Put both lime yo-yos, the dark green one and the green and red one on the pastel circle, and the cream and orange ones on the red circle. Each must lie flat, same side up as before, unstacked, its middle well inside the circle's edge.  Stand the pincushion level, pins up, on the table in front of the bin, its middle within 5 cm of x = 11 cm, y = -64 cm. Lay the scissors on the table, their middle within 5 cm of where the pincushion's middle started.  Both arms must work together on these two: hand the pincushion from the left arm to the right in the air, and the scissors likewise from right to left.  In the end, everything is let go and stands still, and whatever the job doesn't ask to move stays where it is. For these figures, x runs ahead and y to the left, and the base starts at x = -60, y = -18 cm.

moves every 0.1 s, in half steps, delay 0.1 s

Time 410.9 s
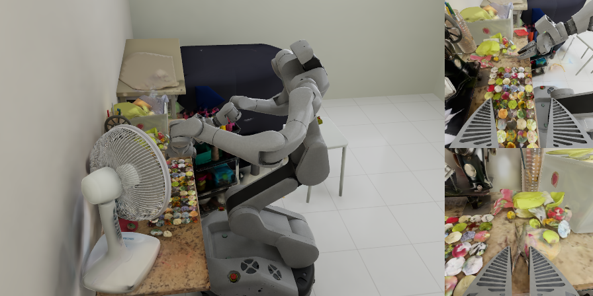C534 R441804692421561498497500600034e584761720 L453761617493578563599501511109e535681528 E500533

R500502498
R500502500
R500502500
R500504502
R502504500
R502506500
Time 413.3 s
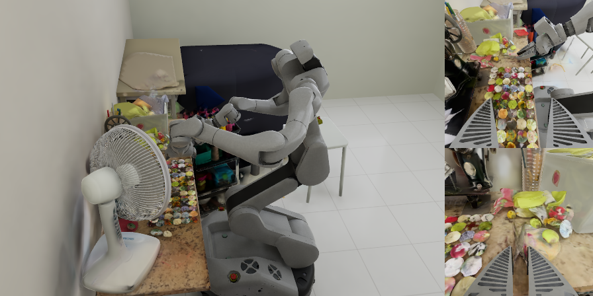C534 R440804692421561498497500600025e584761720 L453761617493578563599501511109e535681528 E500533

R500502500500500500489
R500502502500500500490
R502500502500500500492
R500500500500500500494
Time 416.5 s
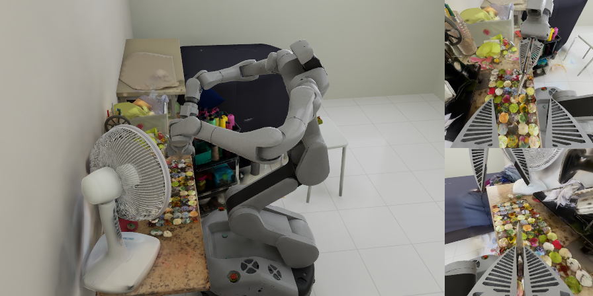C534 R450780649490562422401502514010e534733753 L451763623492577563599502511100e532678530 E500533

R485458452497464506500 L502526536500500496489
R486464458497470506500 L505524529500500496489
R491476471500478504500 L503516514500500498489
R492480479500486504500e463474486 L504512504498500498489
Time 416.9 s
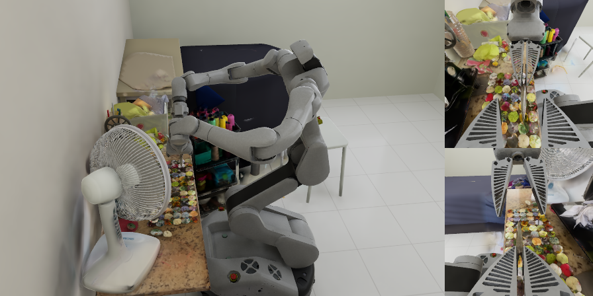C534 R450775642506561421400501493010e522732744 L450765628492577563599502511080e528679532 E500533

R495488487500494504500e480478502 L504510500498500498489
R488486499 L504510498500500498489
R494494499 L502508496500500498489
R498494498 L502508496498500498489
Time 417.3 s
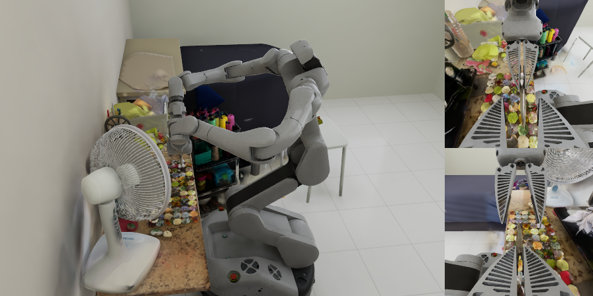C534 R449774640508561421400500490010e519730743 L450766628492577563599501511062e528680532 E500533

R498494498 L502504498500500500489
L502500500500500500489
L502502500500500500489
L502502502500500500491
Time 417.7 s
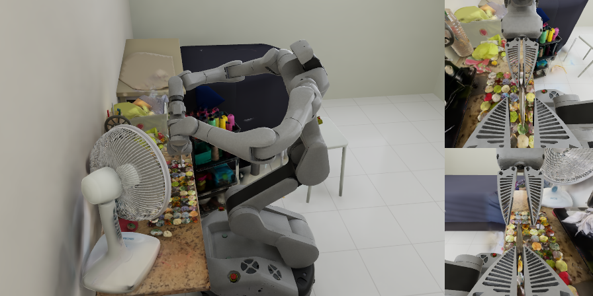C534 R449774640507561421400499490010e519730744 L451767628493577563599501511043e528680532 E500533

L502500500500500500495
L502500500
hold
hold
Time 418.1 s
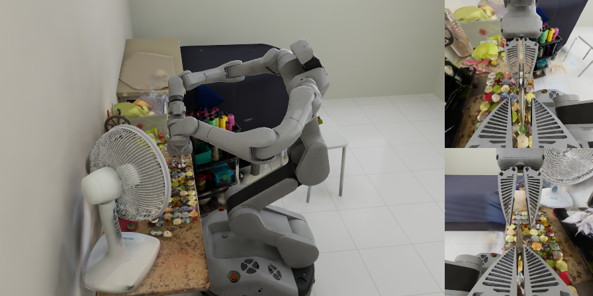C534 R449774640507561421401499490010e519730744 L451767628493577563599501511038e528680532 E500533

L499514512
L498526522
L499534528
L497536528
L498532524
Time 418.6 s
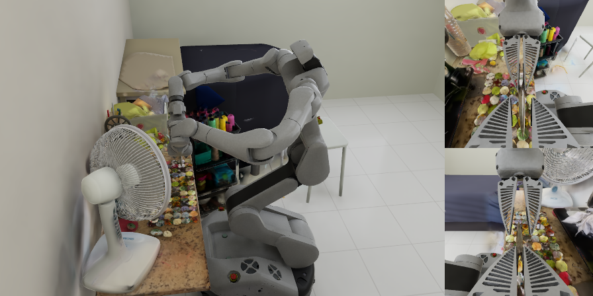C534 R449774640507561421401499490010e519730744 L450772633493577563599501511038e526682534 E500533

L498526520
L497514512500500500495
L498506504500500500495
L496502500500500502489
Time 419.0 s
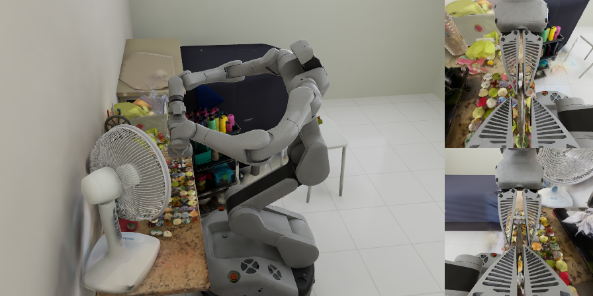C534 R449774640507561421401499490010e519730744 L450775635493577563599500511033e524684535 E500533

L498500500500500502489
L498500500500500500489
L498500500500500500489
L498500500500500500490
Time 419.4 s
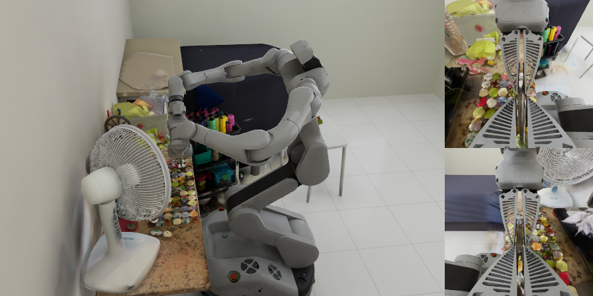C534 R449774640507561421401499490010e519730744 L450775635493577563599500511013e524684535 E500533

L500500500500500500493
L500500500500500502494
L500500500500500502494
L500500500500500500495
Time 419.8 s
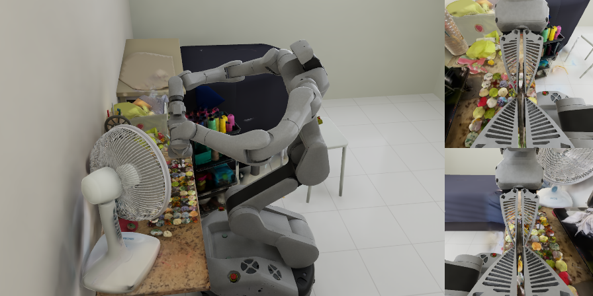C534 R449774640507561421400499490010e519730744 L450775635492577563599501511011e524684535 E500533

L500500500500500500505
hold
hold
hold
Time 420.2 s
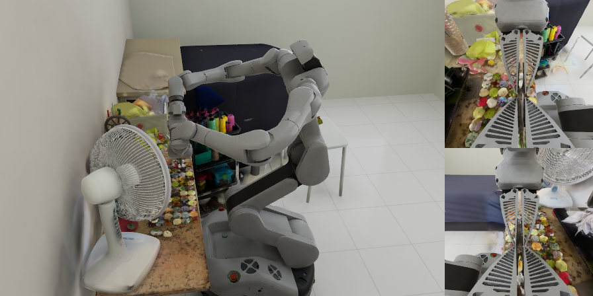C534 R449774640507561421400499490010e519730743 L450775635492577563599501511011e524684535 E500533

hold
R500500500500498500526
R500500500500498500526
R498502500500500500517
hold
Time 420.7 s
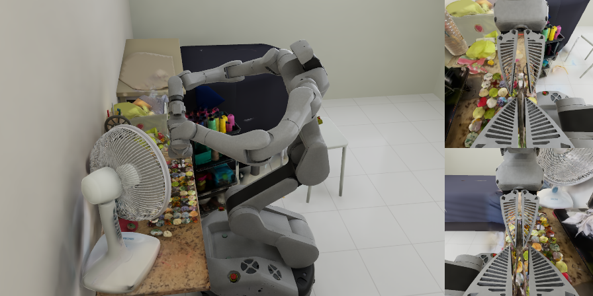C534 R449773640508561421401499489034e518729743 L450775636492577563599501511011e524684535 E500533

hold
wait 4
R498486522
R496470542
R496462562500508500500 L503502472500496500500
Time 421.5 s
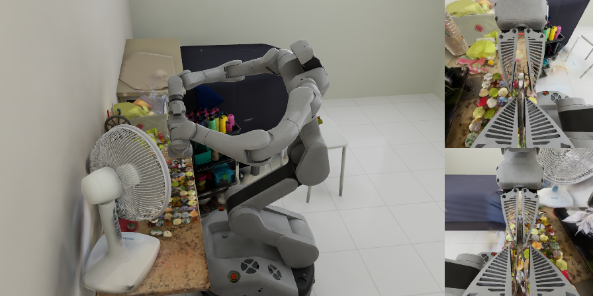C534 R449772644508561422401500489035e520728747 L450775635492577563599501511011e525684534 E500533

R497464570498514500500e534458564 L505506446500492500500
R505490593500528500500e575452592 L511512411500486500500
R505504613500540502500 L515514389500482500500
R518520622502546498500 L519516375500478498500
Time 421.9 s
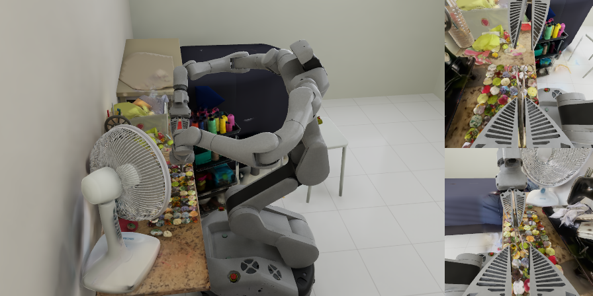C534 R447765660492559420400497508035e531719759 L452777620487577562598501519011e534683528 E500533

R527534625502548496500 L519516371500476498500
R527536625502548496500 L519518371500476500500
R539548629501552492500e665542515 L521518371500478500500
R547554648499564492500e689586495 L523520372502478498500
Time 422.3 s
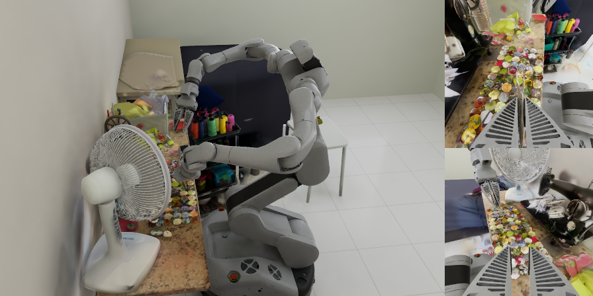C534 R446764675473558423405494529035e551714770 L455780595477578559594502534011e549681521 E500533

R547560686499578490500e717600482 L523520370502478498500e568498485
R546566724499588488500e732592471 L522520367500476498500
R547570746501592488500e727574461 L530534368501480490500
R549566684501566486500e664540469 L528526422502484496500
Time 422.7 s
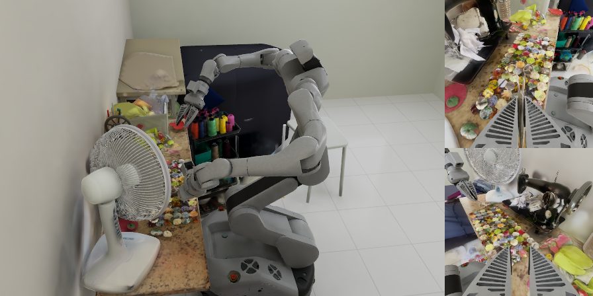C534 R447766701444555438424494565035e573725767 L457781568470577555588501547011e561681519 E500533

R552560614497544488500 L532532425500482500500e562544503
R522520597498542498500 L556556401501478494500e568546503
R519516612498548498500 L567568356501472490500e568540503
R519516610496548498500 L572572324501468490500e562532502
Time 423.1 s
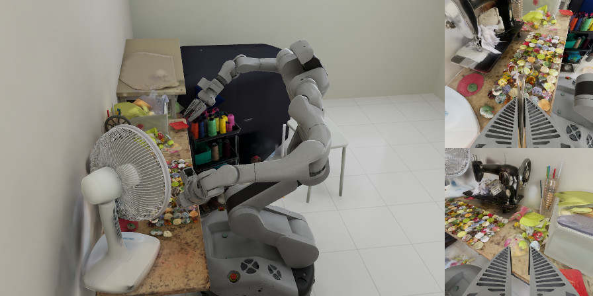C534 R454774725429558459449498586035e596732759 L455780558462576553585505553011e567685519 E500533

R517514592496540500500e549530453 L574572306503466490500e554530501
R515510572496530500500e534526459 L574574302503464488500e544536500
R507504553498522500500 L570572320501468488500e530544499
R502498540500516502500 L551558356503474492500
